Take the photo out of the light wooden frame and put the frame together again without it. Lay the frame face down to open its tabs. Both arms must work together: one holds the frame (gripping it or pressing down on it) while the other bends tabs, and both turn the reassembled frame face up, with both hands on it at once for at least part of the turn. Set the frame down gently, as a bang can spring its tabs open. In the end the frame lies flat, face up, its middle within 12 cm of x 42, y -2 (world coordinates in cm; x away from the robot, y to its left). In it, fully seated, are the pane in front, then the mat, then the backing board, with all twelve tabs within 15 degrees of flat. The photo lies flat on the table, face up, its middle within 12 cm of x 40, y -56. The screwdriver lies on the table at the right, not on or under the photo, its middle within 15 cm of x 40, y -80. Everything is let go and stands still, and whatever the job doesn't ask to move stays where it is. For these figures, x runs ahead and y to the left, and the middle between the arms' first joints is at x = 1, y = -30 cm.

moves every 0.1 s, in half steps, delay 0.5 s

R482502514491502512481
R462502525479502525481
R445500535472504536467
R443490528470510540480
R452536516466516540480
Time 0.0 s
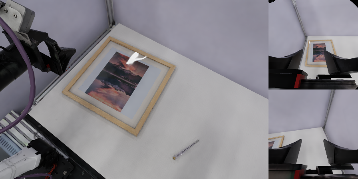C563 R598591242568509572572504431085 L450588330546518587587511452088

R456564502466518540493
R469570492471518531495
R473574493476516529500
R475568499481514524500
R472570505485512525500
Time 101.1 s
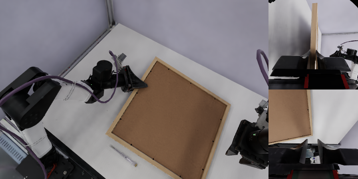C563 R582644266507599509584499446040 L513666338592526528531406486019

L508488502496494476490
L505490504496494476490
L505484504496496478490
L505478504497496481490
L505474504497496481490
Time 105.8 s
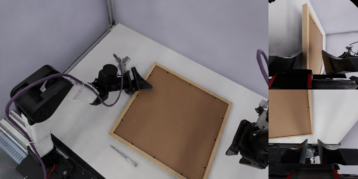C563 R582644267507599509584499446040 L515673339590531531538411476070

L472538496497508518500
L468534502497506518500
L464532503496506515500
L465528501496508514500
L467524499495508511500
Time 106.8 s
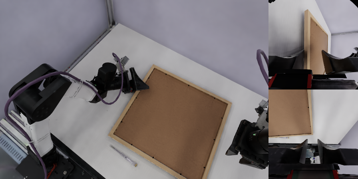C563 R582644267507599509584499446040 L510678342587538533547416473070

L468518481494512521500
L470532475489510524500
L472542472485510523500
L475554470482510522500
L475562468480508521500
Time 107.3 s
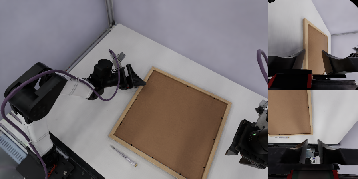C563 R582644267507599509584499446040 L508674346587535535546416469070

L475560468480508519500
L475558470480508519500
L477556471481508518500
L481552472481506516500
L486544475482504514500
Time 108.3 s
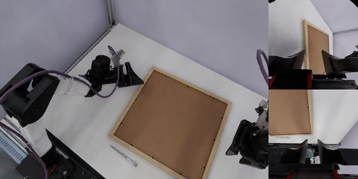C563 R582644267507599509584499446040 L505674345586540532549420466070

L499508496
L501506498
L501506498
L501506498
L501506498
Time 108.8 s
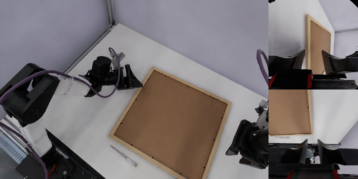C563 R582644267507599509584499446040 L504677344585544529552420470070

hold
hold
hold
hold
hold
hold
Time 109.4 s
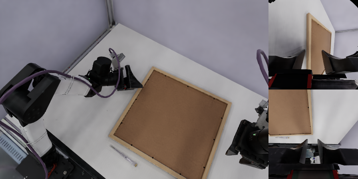C563 R582644267507599509584499446040 L504678343584545529553420471070

R503528511 L498482499501500498489
R504556524499496502500 L494466498501500498489
R504558524 L494466498501500498492
R502578521495496503500 L490454483499502510489
R502594521495496503500 L485440471501506521490
R500602516493496504500 L482436468501508525493
R499610518493494504500 L482434468506510533489
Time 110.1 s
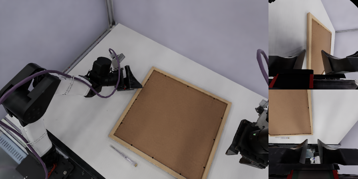C563 R583645268508599510584499446040 L504678343584545529553420471060

R500610523497494503500 L483444464504512538490
R500604523497494503500 L480460461502510540493
R498608522497494503500 L475474456499510541500
R499610525497492503500 L469486454499510543500
R497604520497492503500 L470490459499510541500
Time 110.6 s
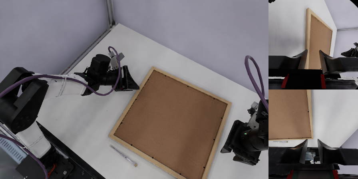C563 R584658270507599509584498446040 L501671338580555525560425471044

R497580512496494505500 L468490456502512544500
R494554507497494503500 L466490451503514549500
R491534502497494503500 L463490446504516553500
R488528497495494505500 L460492443503516557500
R488530491493496504500 L453496444501516558500
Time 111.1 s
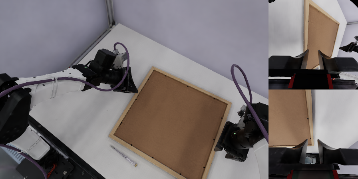C563 R585672273507599508585498447040 L499669331569570517571438468040

R489528489493496504500 L449502443500514560500
R489528489493496504500 L445512442498514562500
R489522493493496504500 L444520441497514565500
R492512498 L445528450497512557500
R496502501 L452528462500510546500
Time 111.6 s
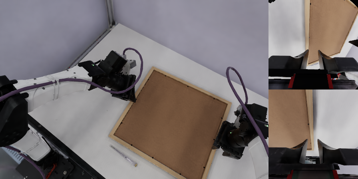C563 R585676275507599510585499448040 L495669320547588510582460460040

R498494501 L457524474501506535500
R498492501 L464518482503506528500
R500492500 L467516485502504523500
R500492500 L469514483501504521500
R500492500 L469516483501504521500
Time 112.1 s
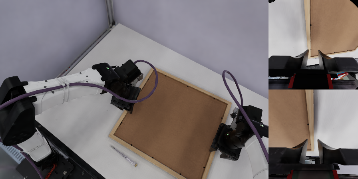C563 R584680274505600506586499449040 L491674311523597504587481453040

R500494500 L468518481500504523500
R500494500 L468520479498504522500
R500494500 L468516481499502520500
R500494500 L471510486499502518500
R500494500 L472506490500500516500
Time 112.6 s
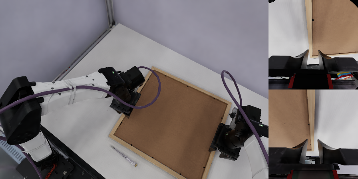C563 R584680274505600506586499449040 L489677309516599505587488451040

R501494502 L473502493500500515500
R501494502 L475500493500500515500
R501494502 L475500491500500515500
R501494502 L477500492501500513500
R501494504 L485498494500500508500
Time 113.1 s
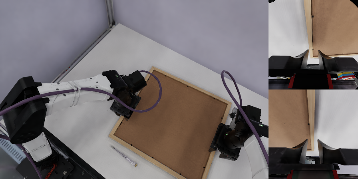C563 R584680274505600506586499449040 L488679307512599504586491450040

R501494502 L492498498
R501494502
hold
L503498503
L505498504
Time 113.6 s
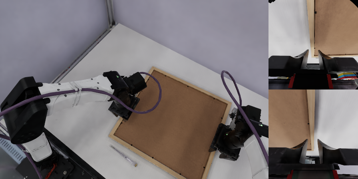C563 R584680274505600506586499449040 L485679306507600504586496449040

L505498504
L505498504
L505498504
L505498504
L505498504
L505498504
L505498504
L504498501
L504498501
L504498501
L504498501
L504498501
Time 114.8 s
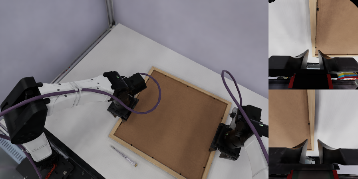C563 R584679274505600507586499449040 L484679306505600504586498450040

hold
hold
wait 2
R500510500 L500508494497500503500
R498520499498498501500 L499516489496500505500
R498528499495498503500 L497516489496500505500
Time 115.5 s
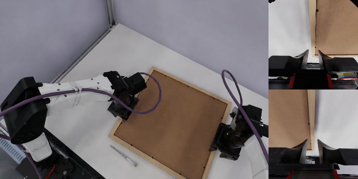C563 R584679274505600507586499449040 L485679306506600504586497450040

R498536499493500502500 L497514489496500505500
R498540499493500502500 L498516491
R498544499493500504500 L498522491496502505500
R498548499493498504500 L498526491496502507500
R498552499491498504500 L496526491496502507500
R498554499491500504500 L496522491496502507500
R498556499491500504500 L498518493
R498554501491500504500 L498516493
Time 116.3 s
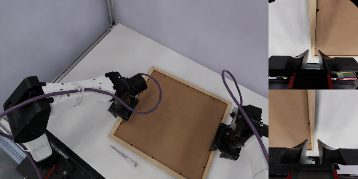C563 R584679274505600507586499449040 L485681306504600503587498451040

R499552502493500504500 L500514494
R498548501493498502479 L498512493
R499542502493498502479 L496510493
R499540502495500503485 L496508491
R498540501495500503500 L494508490
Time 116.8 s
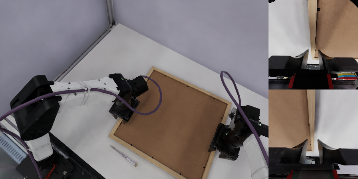C563 R584682274504600505586499449040 L485685306501600501587500451040

R498540501495500503500 L492508490496502505500
R498536499493500502500 L494508490
R497524497 L494508492
R497516497498500501480 L494506492
R497516497498500501480 L494506492
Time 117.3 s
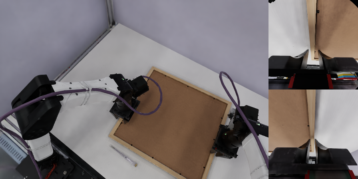C563 R584684274504600504586499449019 L485685306502600502587499450040

R499516496496500501485 L494506492
R499516498496500501485 L494506492
R499516498496500501485 L493506494
R498522493 L493506494
R496526491494500500490 L493506494
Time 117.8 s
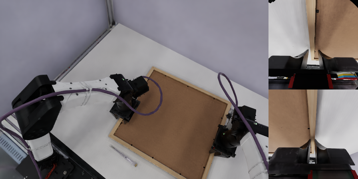C563 R584685275503600504586499450015 L485685306502600502587499450040

R497530489493500502490 L493506494
R495536486491500502490 L493506494
R494542484491500502490 L493506494
R495546482489500503490 L493506494
R495546482489500503490 L493506494
R495544482489500503490 L493506494
R495544482489500503490 L493506494
R495546482489500503490 L493506494
R495546482489500503490 L493506494
R495544482489500503490 L493506494
R495544482489500503490 L493506494
R495544482489500503490 L493506494
R495544482489500503490 L493506494497502503480
R495544482491500504490 L493506494497502503480
R495546482489500503490 L491506495499500504485
R495544482489500503490 L490506497
R495544482489500503490 L493506496
R493546481489500503490 L493506496
R495546482489500503490 L493506496497500503478
R495544482489500503490 L493506496497500503478
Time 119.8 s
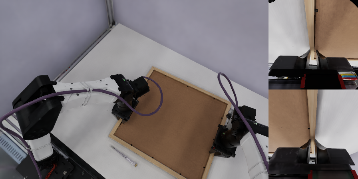C563 R584685275503600504587499450015 L485685305501600502587500450023

R495544482489500503490 L493506496497500503480
R495544482489500503490 L493506496497500503480
R495544482489500503490 L493506496498500501480
R495544482489500503490 L493506496
R495544482489500503490 L493506496
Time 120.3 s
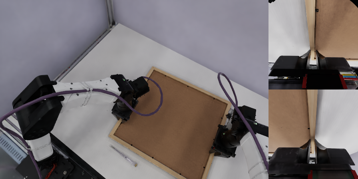C563 R584685275503600504587499450015 L485685305501600502587500450021

R495544482489500503490 L493506496493500494490
R495544482489500503490 L493504496492500485490
R495546482489500503490 L493504496487500478490
R495546482489500503490 L496504493485502471490
R495546482489500503490 L496502493477502463490
R495544482489500503490 L496498493473504455490
R495544482489500503490 L496496493470504452490
R495544482489500503490 L496494493471506453490
R495544482489500503490 L496494491475506456490
R495544482489500503490 L498492491478508459490
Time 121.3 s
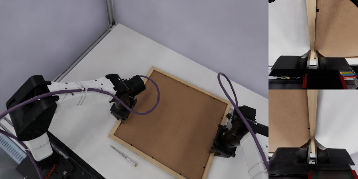C563 R584685275503600504587499450015 L485685306514599497586487452021

R495546482489500503490 L498494491486508469490
R495544482489500503490 L501494490493510479492
R495544482489500503490 L501494490500508492514
R495544482489500503490 L501494490506508502516
R495544482491500504490 L503496490512506516515
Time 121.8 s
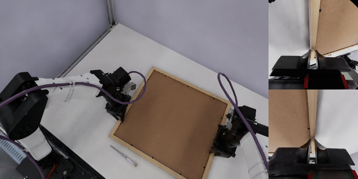C563 R584685275503600504587499450015 L485685306537591482581459458017

R495544482489500503490 L501496498521504529500
R495544482489500503490 L500496506527502538500
R495546482489500503490 L502494517532498542500
R495544482489500503490 L499494520532496542500
R495544482489500503490 L499498520533494540500
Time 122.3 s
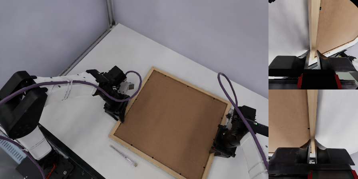C563 R584685275503600504587499450015 L485685304538590480579457457029

R495544482489500503490 L497498520527494530479
R495546482489500503490 L497500520521492520478
R495544482489500503490 L497502518512494508472
R493546481489500503490 L507502512507496498485
R495544482491500504490 L507500512499496487485
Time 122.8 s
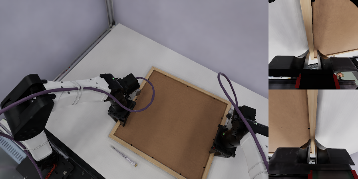C563 R584685275503600504587499450015 L485686302510599493585488448030

R495546482489500503490 L508498510492496475485
R493544481489500503490 L507496512487496465490
R495544482489500503490 L508494508482496453490
R493546481489500503490 L510494509481500455490
R493546481489500503490 L510492509486500461490
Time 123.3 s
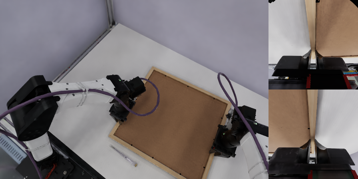C563 R584685275503600504587499450015 L483685303504600497586495449015

R495544482489500503490 L510490509494500476514
R495544482489500503490 L508490508500500485500
R495544482489500503490 L509488511504500493511
R493544481491500504490 L508484510507500498500
R495544482489500503490 L508476510514500510511
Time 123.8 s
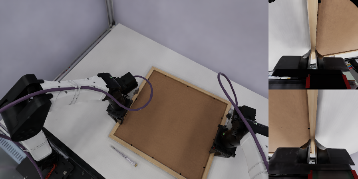C563 R584685275503600504587499450015 L483686303520597488584477452017

R495544482489500503490 L507470512521498522511
R493544481489500503490 L506462510526498532509
R495544482491500504490 L498460508529498537500
R495546482489500503490 L487452503521494529500
R493546481489500503490 L482446497516492519500
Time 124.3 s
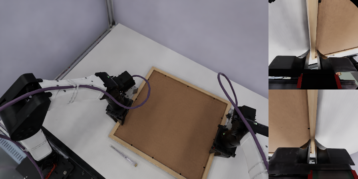C563 R584685275503600504587499450015 L483686303521597487584476452031

R495544482489500503490 L481454501510492509500
R495544482489500503490 L486462506507494504500
R493546481489500503490 L495464511507496498500
R495544482491500504490 L503466513508496494500
R495544482489500503490 L505466514508496492500
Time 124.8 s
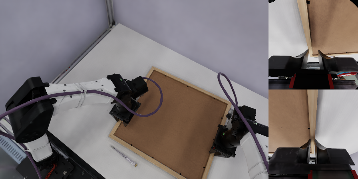C563 R584685275503600504587499450015 L485681301503600498585497448039

R493544481489500503490 L506468514508496492500
R495544482489500503490 L506468514508498492500
R495544482491500504490 L505474512506498493500
R495544482489500503490 L502488509
R493544481489500503490
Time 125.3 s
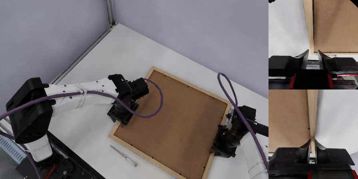C563 R584685275503600504587499450015 L483680300499600498586500449039

R495546482489500503490 L496506499
R495544482491500504490 L498506499
R495544482489500503490 L498506499
R493546481489500503490 L498506499
R493544481491500504490 L498506499
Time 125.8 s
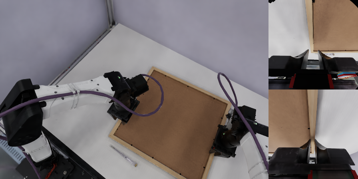C563 R584685275503600504587499450015 L485675302503600502586498449039

R495544482491500504490 L498506499
R493544481489500503490 L498506499
R493546481489500503490 L498506499
R495546482489500503490 L498506499
R495544482489500503490 L498506499
R495544482489500503490 L498506499
R493544481491500504490 L498506499
R495544482491500504490 L498504499
R495544482489500503490 L498504499
R493546481489500503490
R495544482491500504490
R495544482489500503490
R493544481489500503490 L514492525
R495546482489502503490 L526484551502500499500
R495544482491500504490 L532478558
R495544482489500503490 L537480570503504497500
R493544481491500504490 L537484570503506497500
R493546481489500503490 L533492561502508499500
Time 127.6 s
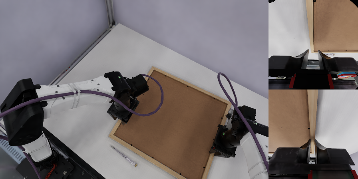C563 R584685275503600504587499450015 L485676303502600501587499450039

R493546481489500503490 L531498562502508499500
R493544481489500503490 L528496557500508500500
R495544482489500503490 L532494558501508498500
R495544482491500504490 L523492544501506498500
R495544482489500503490 L514496531500506500500
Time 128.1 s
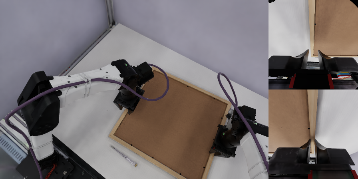C563 R584685275503600504587499450015 L492676317504600503588498453039

R493546481489500503490 L513496522500508500500
R493546481489502503490 L518498526501508498500
R493544481489500503490 L516500525501506498500
R495544482491500504490 L513498522501506498500
R495544482489500503490 L512496518501506498500
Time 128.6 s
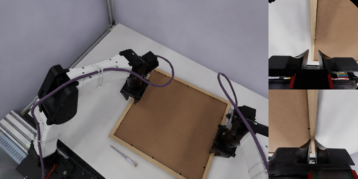C563 R584685275503600504587499450015 L496678326504600503588498453039

R495546482489500503490 L512494516501506496500
R493544481489502503490 L514494516501506496500
R495544482491502504490 L514494518501506496500
R495544482491500504490 L510492515501506496500
R493544481489500503490 L508490508501506498500
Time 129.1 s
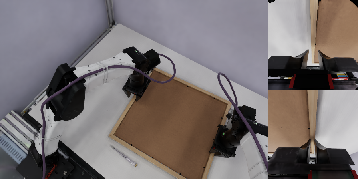C563 R584685275503600504587499450015 L499680330503600503588499452039

R493546481489500503490 L505488504
R495544482489502503490 L506488502501506498500
R495544482491502504490 L506488502502506499500
R493544481489500503490 L506488502502506499500
R493544481489500503490 L506490502
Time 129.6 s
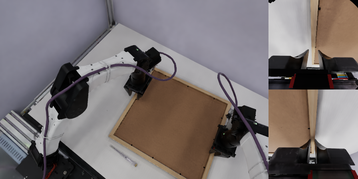C563 R584685275503600504587499450015 L499681333503600503588499452039

R495544482491502504490 L506492500
R495544482491502504490 L504496499
R493544481489500503490 L503496497
R493544481489500503490 L502498499
R493544481489502503490
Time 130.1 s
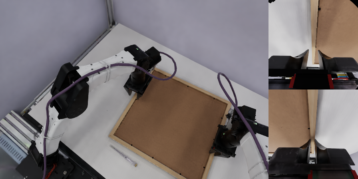C563 R584685275503600504587499450015 L500680333504600504587498451039

R495546482489502503490
R495544482491502504490 L503506497498498499500
R493546481489500503490 L505514495
R493544481489500503490 L505522495496498501500
R495544482489502503490 L505528495
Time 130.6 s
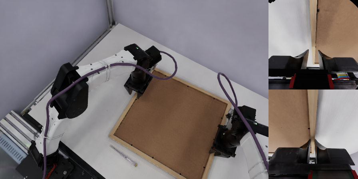C563 R584686275503600504587499450015 L500680333504600503587499450039

R495544482491502504490 L505528497
R495544482491502504490 L507526498
R493544481489502503490 L507524498498498501500
R493546481489502503490 L507524498
R495544482489502503490 L507528498
R495544482491502504490 L507524498
R495544482489502503490 L508520500
R493544481491502504490 L508516500
R493546481489502503490 L505516497
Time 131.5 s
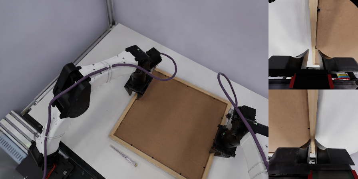C563 R584686275503600504587499450015 L500683333502600502587499450039

R493546481489502503490 L505514497
R495544482491502504490 L504516495
R495544482491502504490 L504516495
R495544482489502503490 L504514495
R495546482489502503490 L502514494
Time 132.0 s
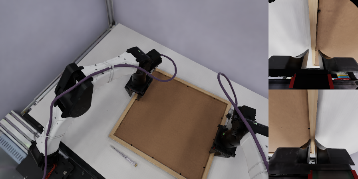C563 R584686275503600504587499450015 L500684333502600502587499450039

R493544481489502503490 L500512494
R495544482491502504490 L500510494
R495544482491502504490 L500506494
R493544481489502503490 L500506494
R493546481489502503490 L500506494498500501480
